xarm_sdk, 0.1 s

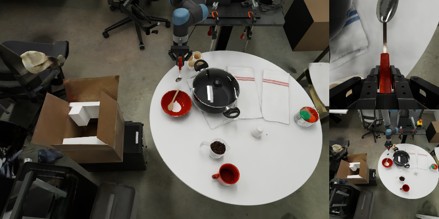R 396 -217 88, 18 5 -98, -7 -100 -6, 16. Camera 1234 -305 1106, -47 0 -88, 0 100 0
arm.set_servo_cartesian([396.3, -217.3, 88.3, -176.4, -10.0, -4.5])
arm.set_gripper_position(162)

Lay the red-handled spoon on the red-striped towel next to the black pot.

arm.set_servo_cartesian([395.8, -217.7, 91.7, -176.4, -9.9, -4.6])
arm.set_gripper_position(0)
